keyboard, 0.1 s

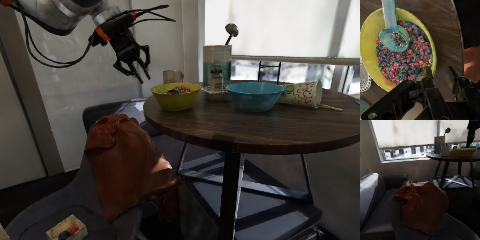R -126 103 668, 43 90 2, -90 43 -4, 25. Camera 209, -2 36 93, 100 5 0

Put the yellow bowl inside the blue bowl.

-
